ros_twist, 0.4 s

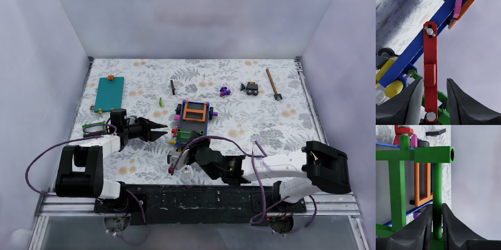R 211 25 168, 78 56 -29, 37 -4 93, 9. L 275 144 101, 45 -77 -45, 64 -7 76, 23. Camera -194 36 937, 50 1 -86, 0 -100 -1

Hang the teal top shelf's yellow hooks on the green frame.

right_twist: {linear: {x: 0.000, y: 0.000, z: 0.000}, angular: {x: 0.00, y: 0.00, z: 0.00}}
right_gripper: {position: 0.000}
left_twist: {linear: {x: 0.000, y: 0.001, z: 0.000}, angular: {x: 0.00, y: 0.00, z: 0.00}}
left_gripper: {position: 0.023}
